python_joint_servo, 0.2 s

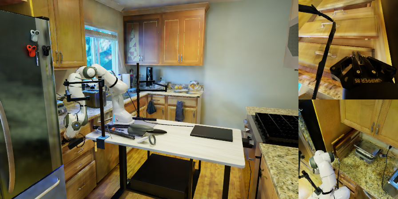R joints 61 49 6 -120 -87 126 151, 322 380 -134, 71 -26 -66, 19 97 -18, 10. Camera -934 1558 578, 36 -91 -20, -93 -37 0
arm.servo_j([1.057, 0.857, 0.096, -2.088, -1.517, 2.204, 2.640])
arm.gripper.move(0.010)

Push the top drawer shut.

arm.servo_j([1.059, 0.874, 0.087, -2.067, -1.527, 2.199, 2.644])
